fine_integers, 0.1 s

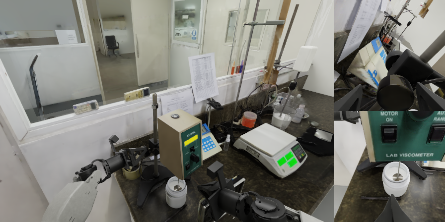R 493 -47 218, 68 56 -46, 63 -77 0, 0. L 684 172 208, 64 -77 0, -64 -54 55, 68. Base. Camera 150 59 690, 88 0 -48, 0 -100 0
49305,-4729,21817,-22834,-8125,-13779,0,68360,17210,20797,17169,-2530,12901,6770,0,0,0

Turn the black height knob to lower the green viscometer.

49293,-4718,21800,-22835,-8125,-13772,0,68483,17419,20838,16747,396,10570,6748,0,-1,3
